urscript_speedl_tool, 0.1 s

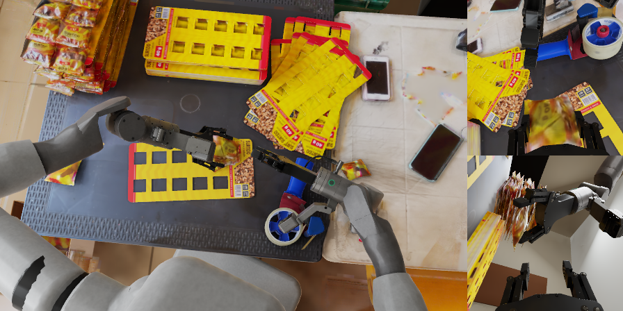R 57 949 267, -89 0 45, -19 -91 -37, 46. L -24 998 285, 77 63 -5, -29 29 -91, 61. Camera 1142, 0 96 26, 100 0 0

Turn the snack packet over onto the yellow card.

speedl(in_tool([0.009, -0.006, 0.011, 0.02, 0.04, -0.02]), a=5) # right
rq_move(92) # right
speedl(in_tool([-0.027, 0.066, 0.054, -0.06, -0.01, -0.30]), a=5) # left
rq_move(52) # left
